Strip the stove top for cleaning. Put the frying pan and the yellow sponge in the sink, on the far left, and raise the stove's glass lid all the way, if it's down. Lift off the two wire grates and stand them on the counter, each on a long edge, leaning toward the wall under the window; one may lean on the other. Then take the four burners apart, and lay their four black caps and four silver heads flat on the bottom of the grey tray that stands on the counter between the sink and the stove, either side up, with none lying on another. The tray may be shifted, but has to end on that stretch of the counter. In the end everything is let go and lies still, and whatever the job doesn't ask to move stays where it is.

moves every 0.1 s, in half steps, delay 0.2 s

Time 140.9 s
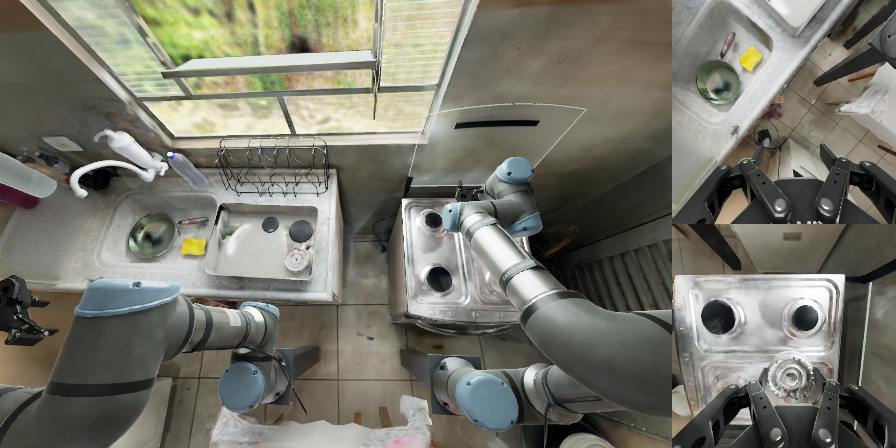C568 R604727340500600500504500600071 L297675256500600500561500421087

R381418467
R377414465
R364406462
R352398459
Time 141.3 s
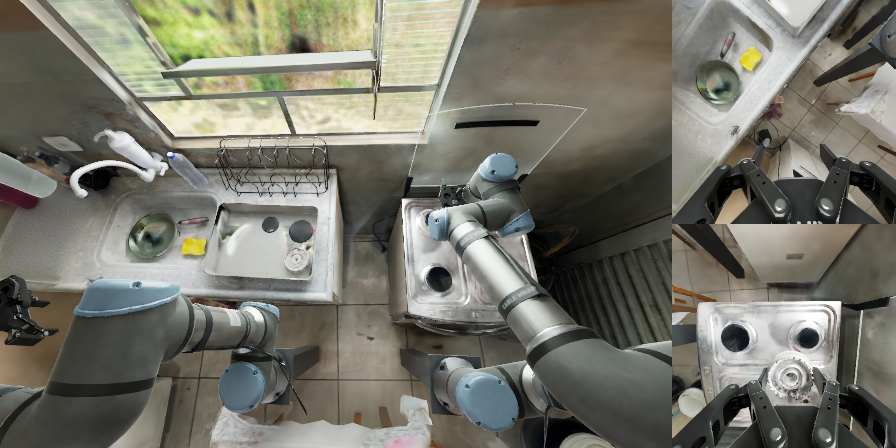C568 R588717335500600500505500600071 L297675256500600500561500421087

R383418469
R397428471
R409436476
R433452483
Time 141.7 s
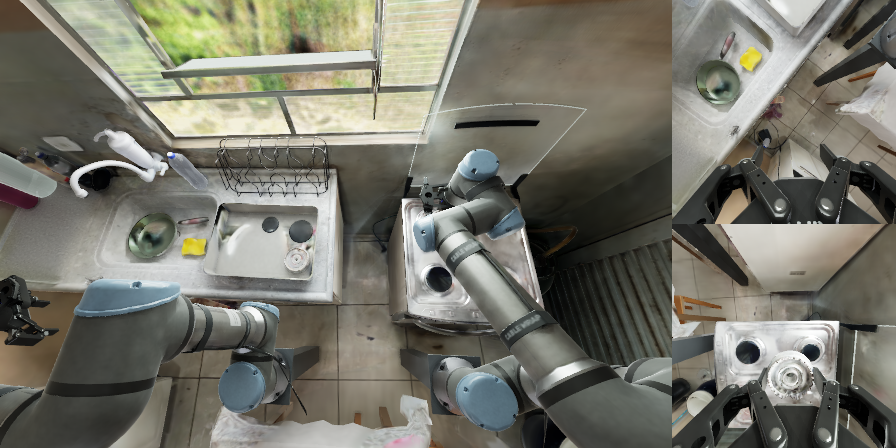C568 R572706331501600499505501600071 L297675256500600500561500421087

R454466488
R474478495
R486488497
R492492500
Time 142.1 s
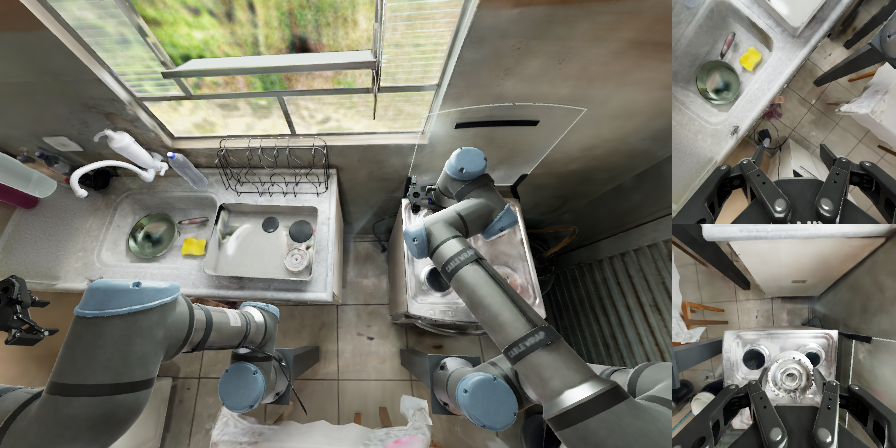C568 R564700328501600499505501600071 L297675256500600500561500421087

R496494502
R498496502
hold
hold
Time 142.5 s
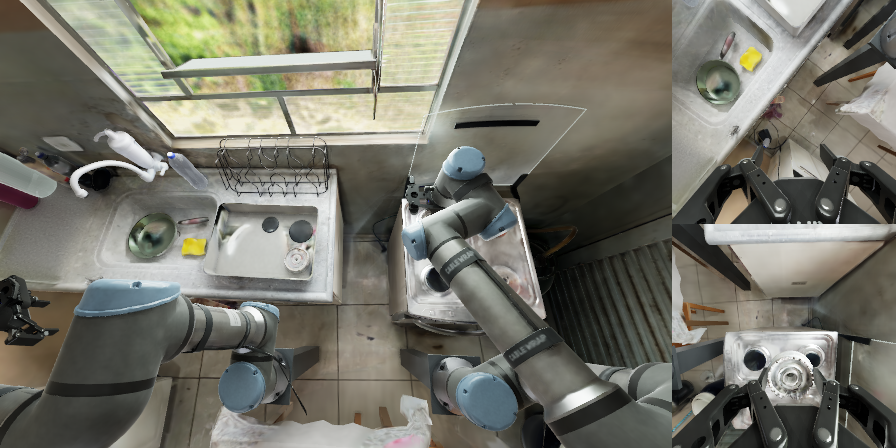C568 R562699328501600500505500600071 L297675256500600500561500421087

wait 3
R484502509
R432502535
R353508566500502500490
R256520593
R280520580
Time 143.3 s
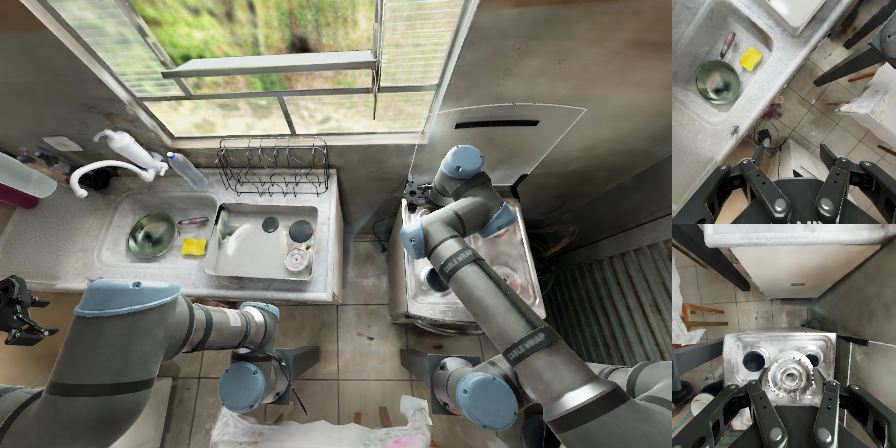C568 R560699330500600500505500600071 L297675256500600500561500421087

R204536581
R271532554
R190552542
R259544525
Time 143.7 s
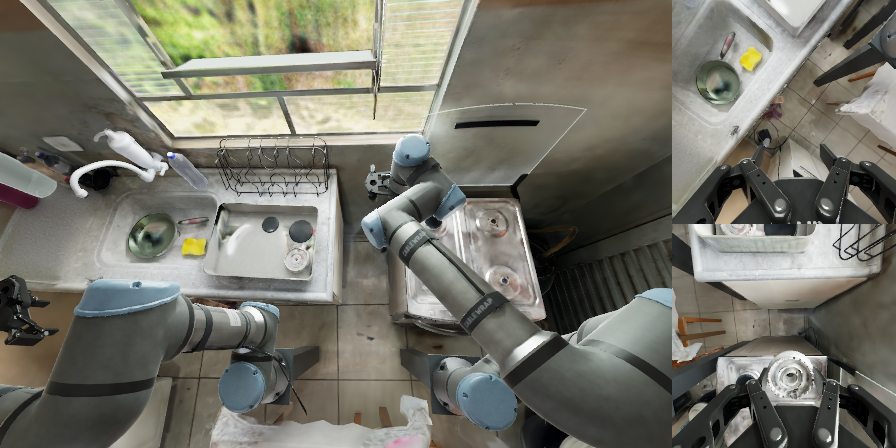C568 R532701340500600500506500600071 L297675256500600500561500421087

R176568504500502500490
R248556495
R177580466
R253566465
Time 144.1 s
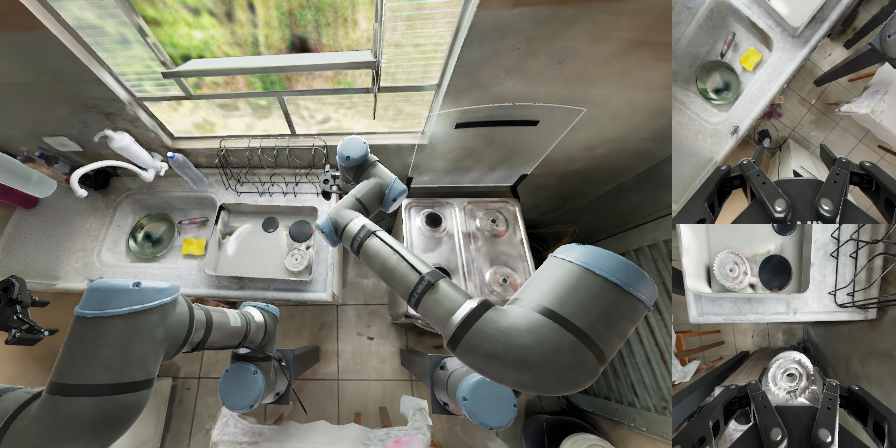C568 R499706344500600500506500600071 L297675256500600500561500421087

R203588433
R274570442
R246586415500502500490
R313568430
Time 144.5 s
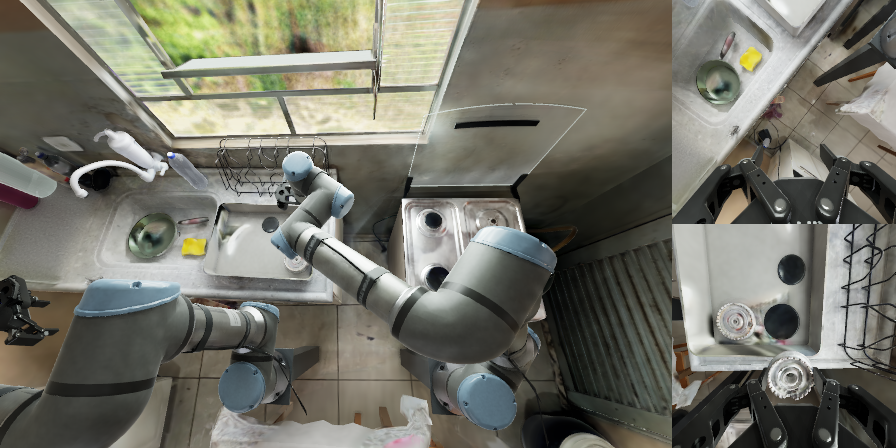C568 R465714341500600500507500600071 L297675256500600500561500421087

R309572418
R343564425
R386548443
R428534461
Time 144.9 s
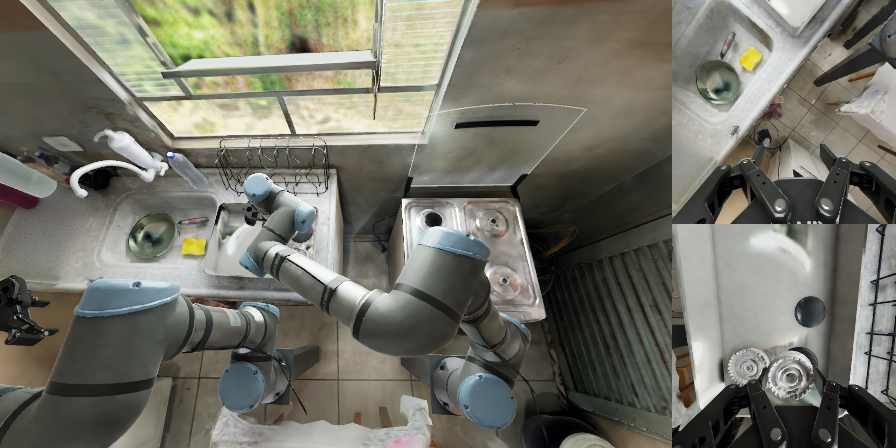C568 R440723332500600500507500600071 L297675256500600500561500421087

R461520478
R481512487
R490508494
R496506496
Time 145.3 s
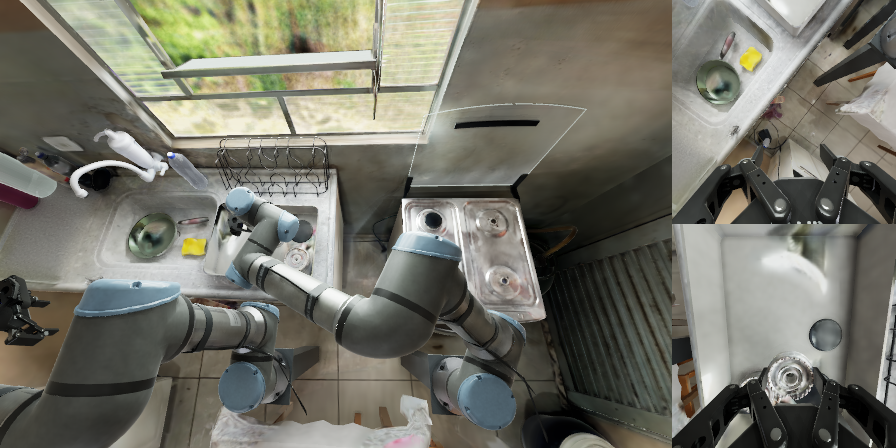C568 R429727327500600500507500600071 L297675256500600500561500421087

R498504498
hold
hold
hold
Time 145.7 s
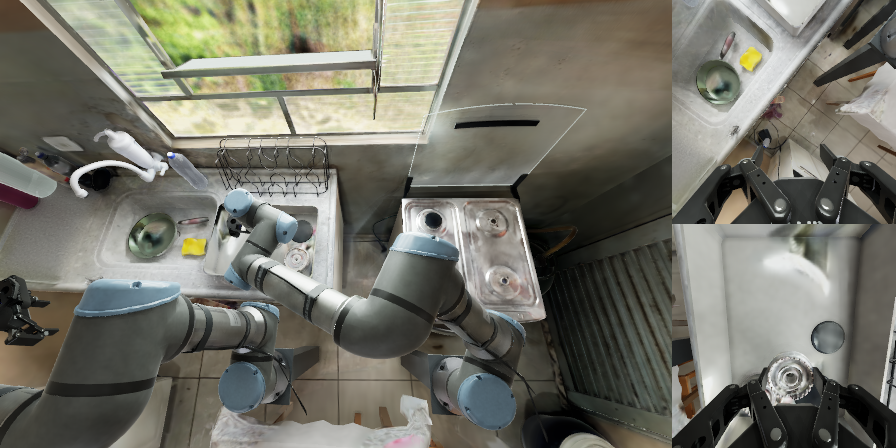C568 R428728326500600500507500600071 L297675256500600500561500421087

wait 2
R502512500
R502524500
R502532500
R502542500
R502546500
R502548500
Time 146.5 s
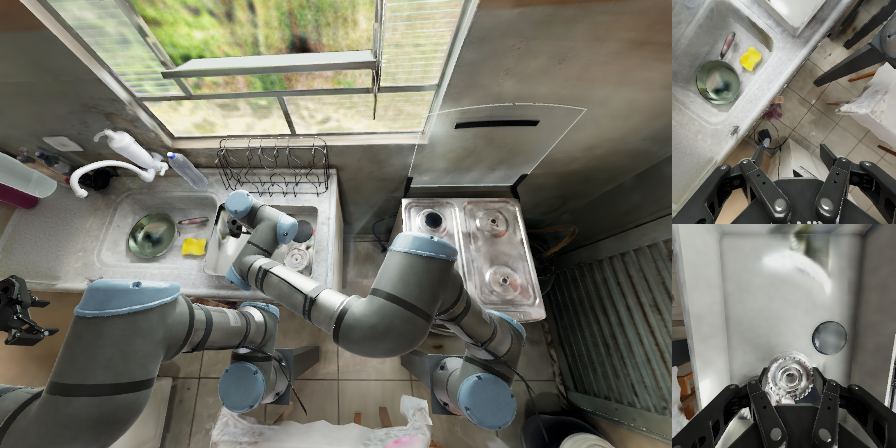C568 R428730326500600500507500600071 L297675256500600500561500421087

R502548500
R502550500
R502546500
R502536500500500500514
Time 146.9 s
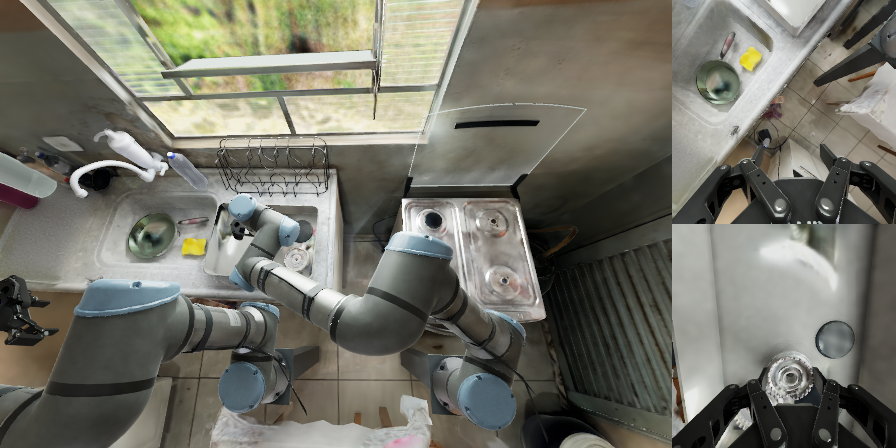C568 R428735326500600500507500600071 L297675256500600500561500421087

R502524500500500500509
R502514500500500500509
R502508500500500500509
R502504500500500500508
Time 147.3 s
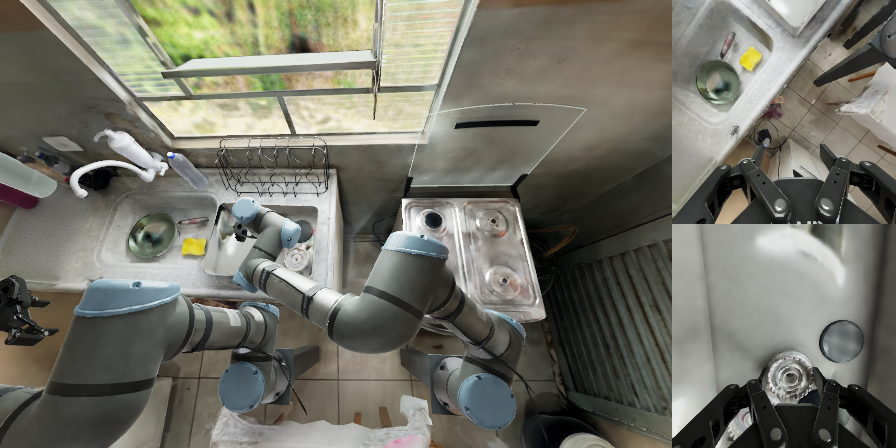C568 R428739326500600500508500600072 L297675256500600500561500421087

hold
hold
hold
hold
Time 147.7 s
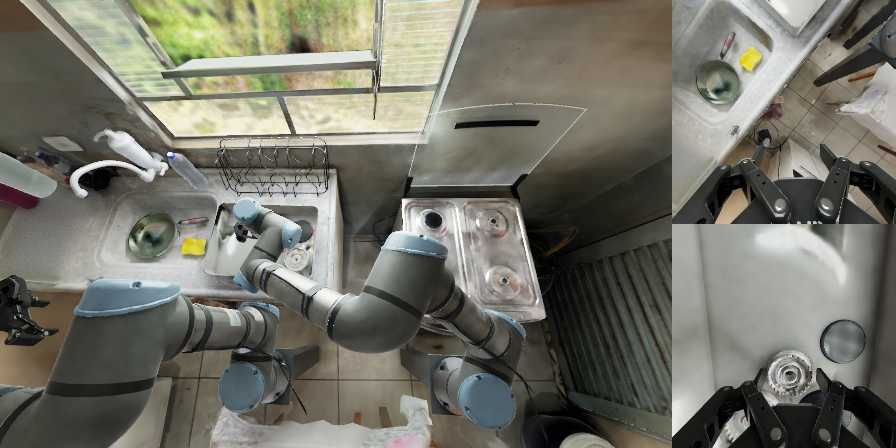C568 R428740326500600500508500600080 L297675256500600500561500421087

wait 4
R498482500
R498464500
R498434500
R498408502
R498402500
R498404500
R498428500
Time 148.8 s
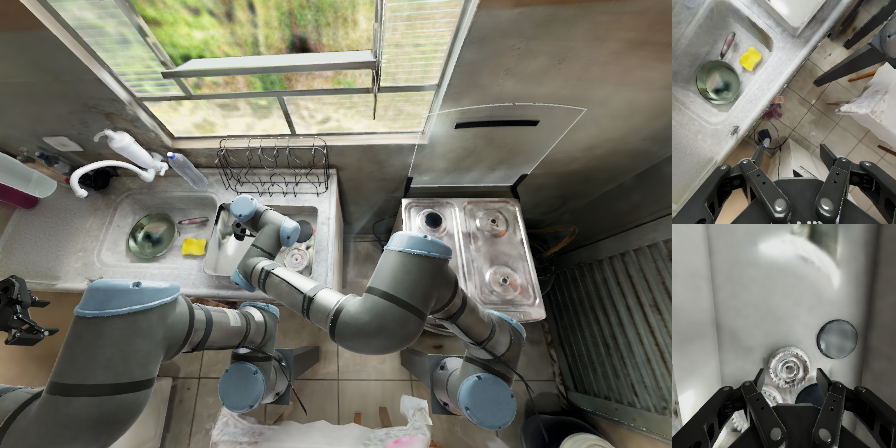C568 R428735326500600500507500600080 L297675256500600500561500421087

R498450500
R498470500
R498482500
R500490500
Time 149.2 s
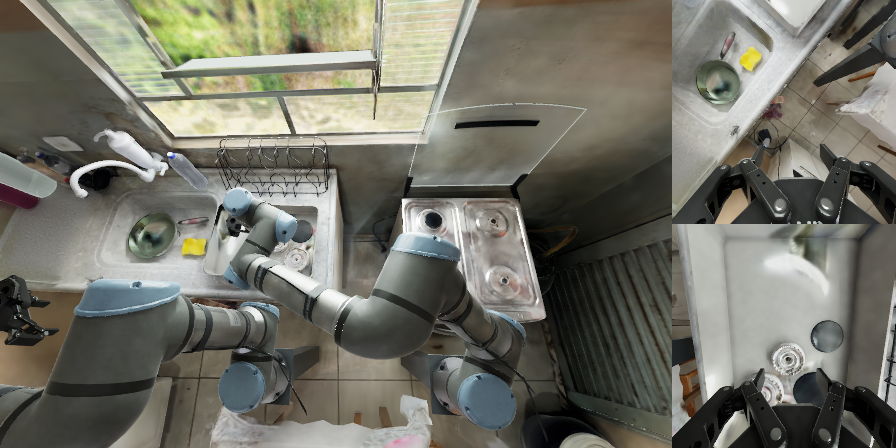C568 R428726326500600500507500600080 L297675256500600500561500421087

R500496500
hold
hold
R500506500
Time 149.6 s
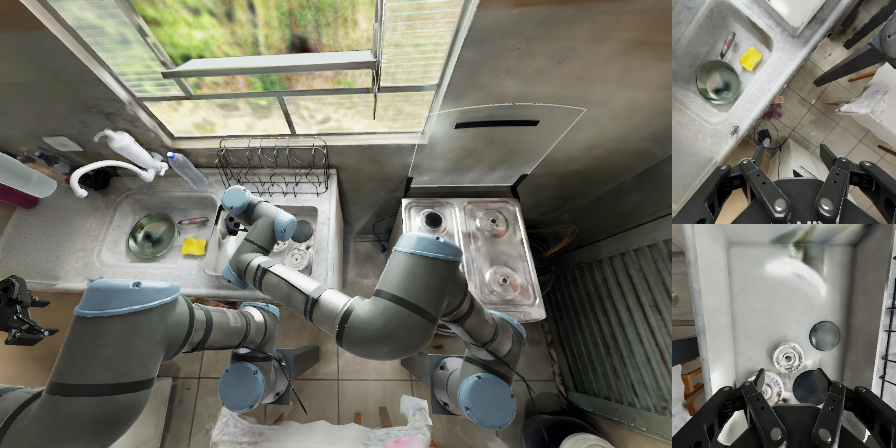C568 R428724326500600500507500600080 L297675256500600500561500421087

R500506500
R500506500
R500504500
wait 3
R514496511
R554474538
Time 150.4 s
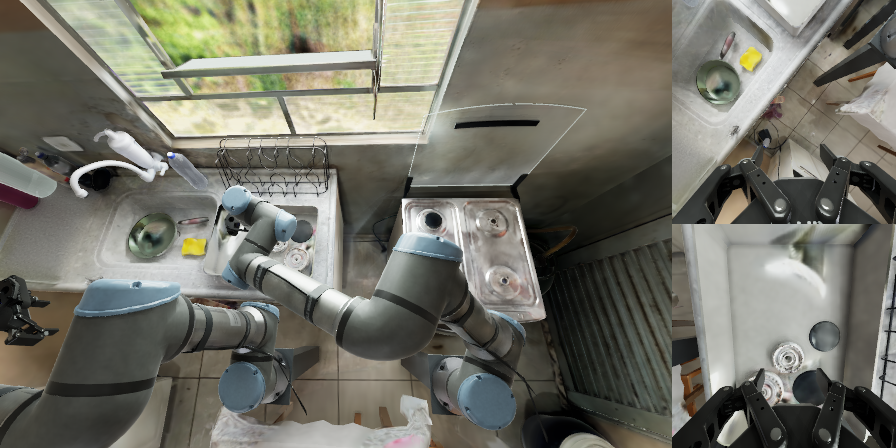C568 R428724326500600500508500600080 L297675256500600500561500421087

R619444577500502500500
R699406619500504500500
R678412604
R747388621500506500500
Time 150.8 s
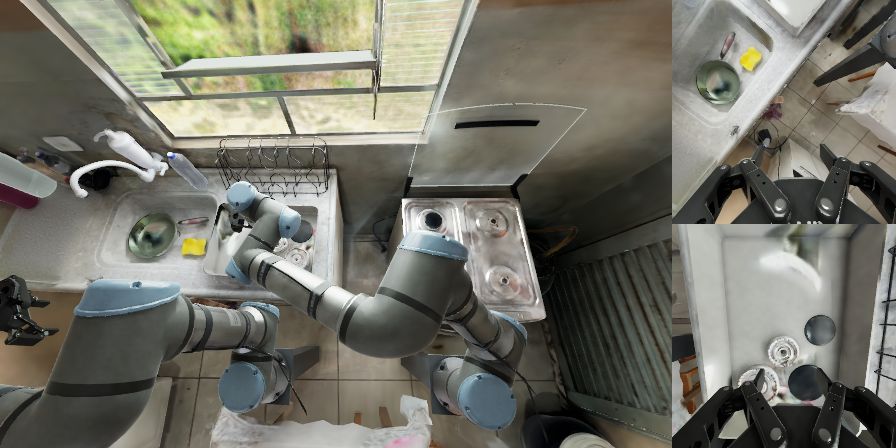C568 R434722330500600500508500600080 L297675256500600500561500421087

R692414587
R770388598
R713412571
R799386573500504500500
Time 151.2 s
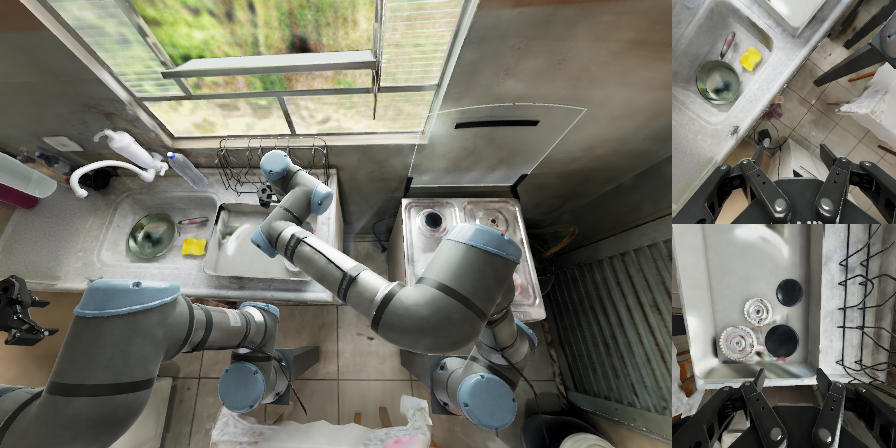C568 R459711344500600500510500600080 L297675256500600500561500421087

R736412552
R825388540500506500500
R753414523
R692436512
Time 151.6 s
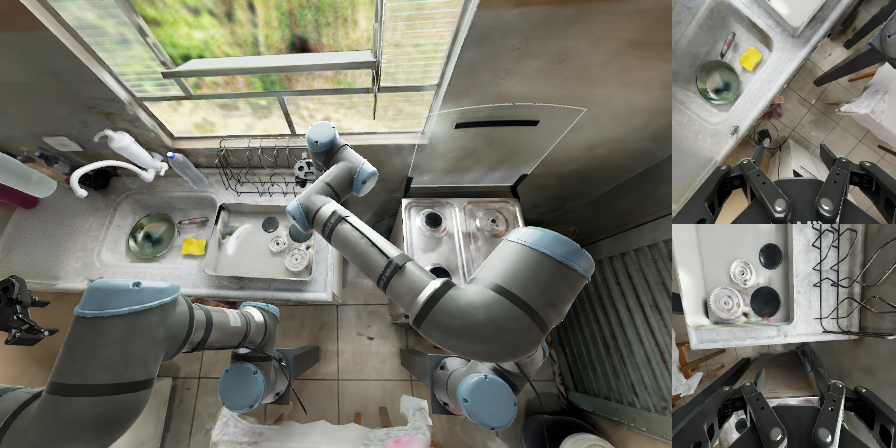C568 R490699353500600500511500599080 L297675256500600500561500421087

R759418491500504500500
R703436487
R796414457500506500500
R726436460
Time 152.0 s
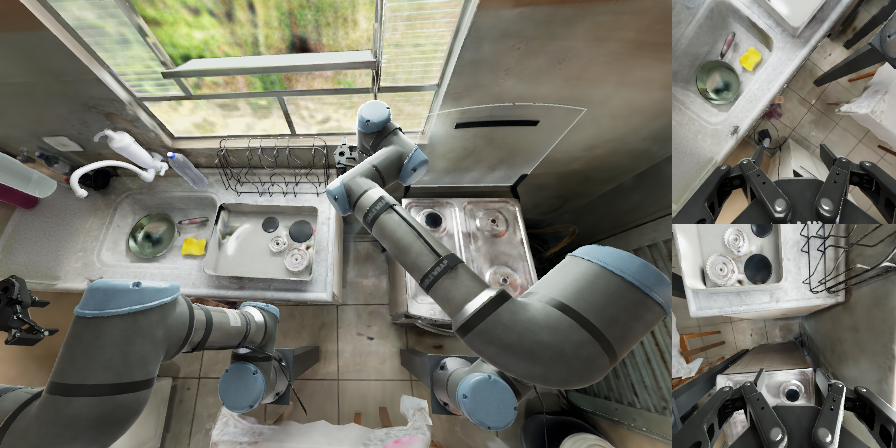C568 R520690355500600500513500599080 L297675256500600500561500421087

R790424421
R715444431
R763436390502504500500
R692454410
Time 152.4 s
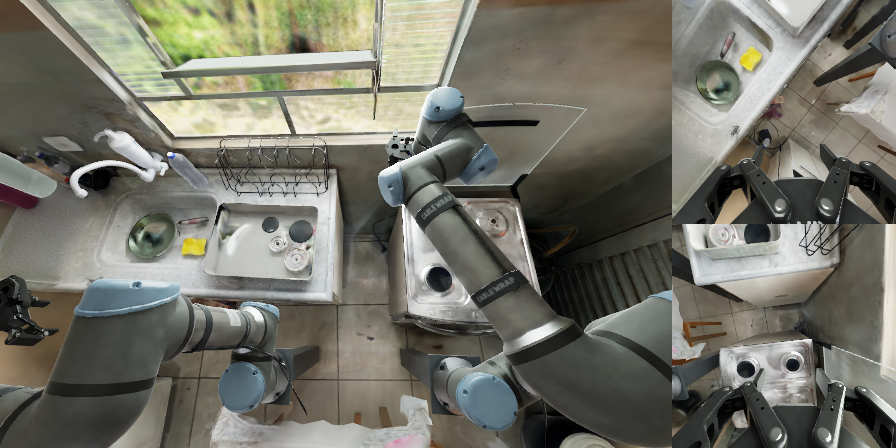C568 R554680350500600499516501599080 L297675256500600500561500421087

R726450372502506500500
R735452338500506500500
R684464366
R681466346500504500500
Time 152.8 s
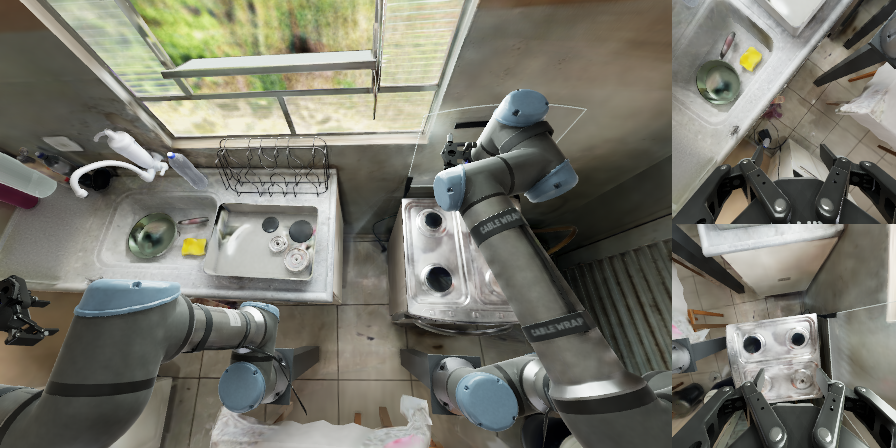C568 R584673336500600500517500598080 L297675256500600500561500421087

R657474345500504500500
R635478352
R601484380
R561490423
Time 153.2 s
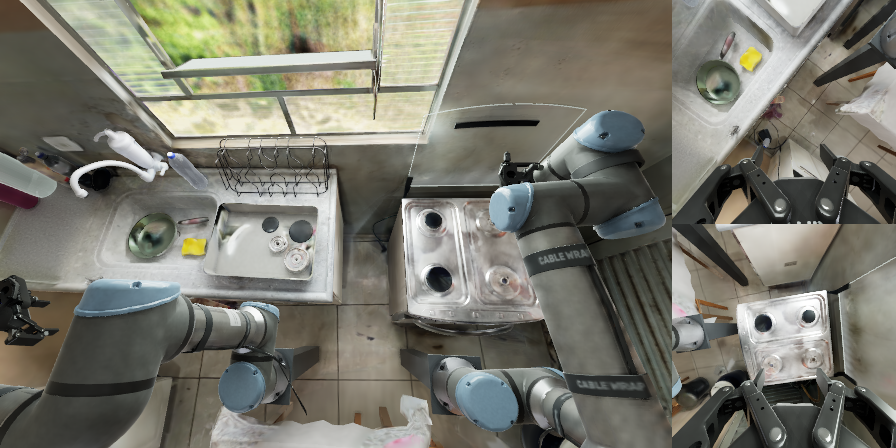C568 R608669317500600500519500598080 L297675256500600500561500421087

R530496459
R511498484
hold
R494500508
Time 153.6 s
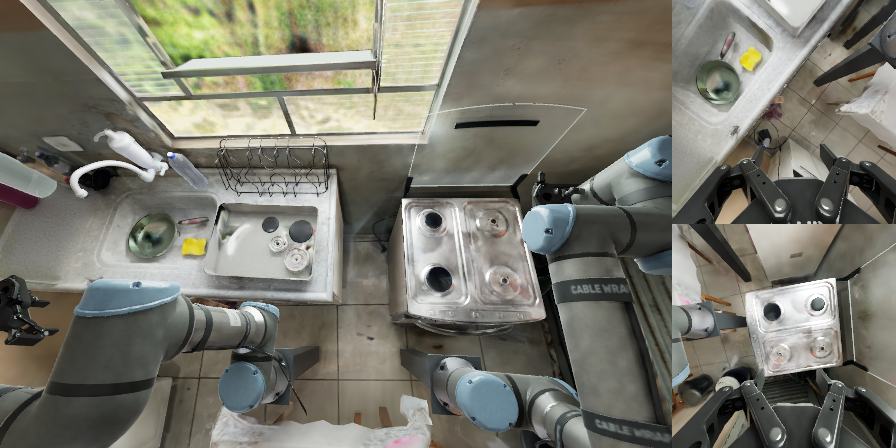C568 R619667304500600500520500598080 L297675256500600500561500421087

R491500512
R491500512
R491500512
R494498510
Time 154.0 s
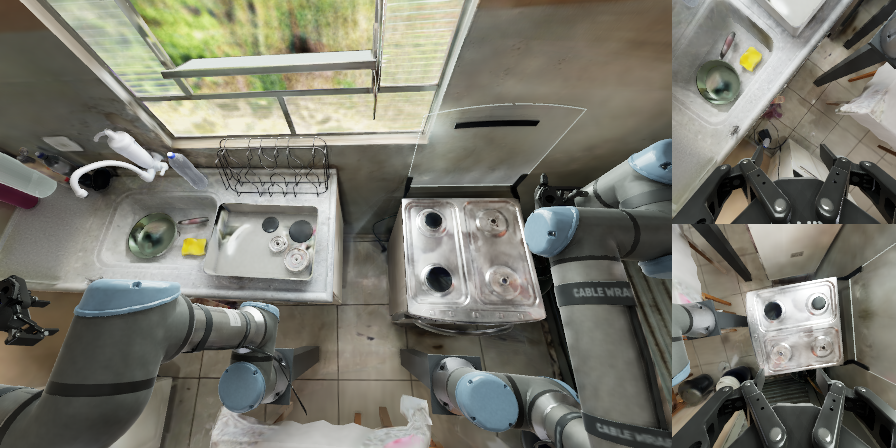C568 R619667303500600500520500598080 L297675256500600500561500421087

R498498506
hold
hold
hold
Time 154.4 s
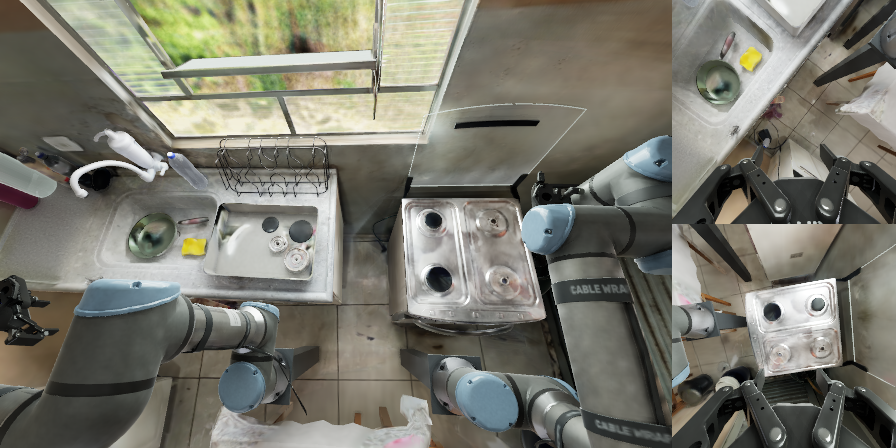C568 R618667305500600500520500598080 L297675256500600500561500421087

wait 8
L522484503
L544470506500502500500
L582446510500506500500
L613426515500508500500
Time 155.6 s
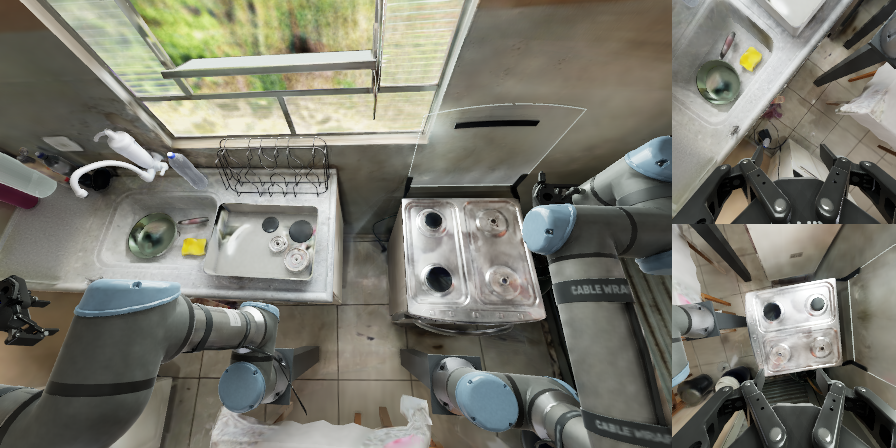C568 R618667304500600500520500598080 L297675256500600500561500421087

L635412518500512500500
L649404521500512500500
L617424515500510500500
L605434515500508500500
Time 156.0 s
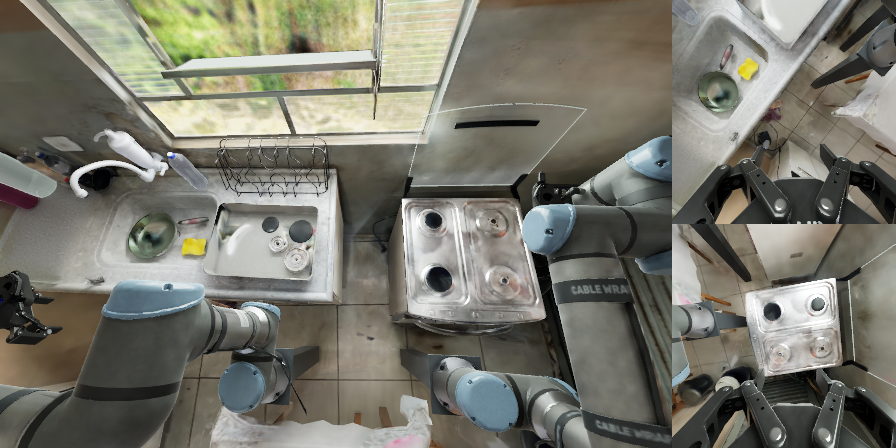C568 R618667304500600500520500598080 L309667257500600500559500419087

L594442512500508500500
L570458509
L548470506
L528484503
